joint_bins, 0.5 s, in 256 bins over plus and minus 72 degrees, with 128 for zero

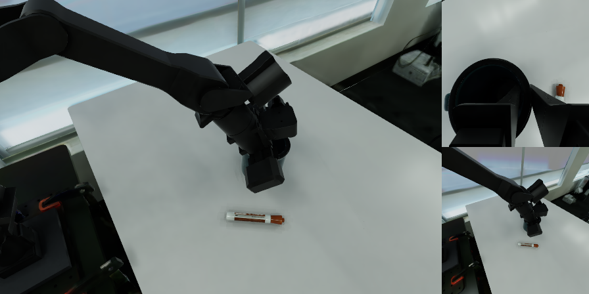R joints -13 118 81 -22 6 17, 485 -125 100, 49 -21 -85, -50 -86 -7, 11. Camera 223 -351 512, 35 57 -74, 83 -56 -3

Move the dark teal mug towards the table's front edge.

128 125 115 138 128 128 0
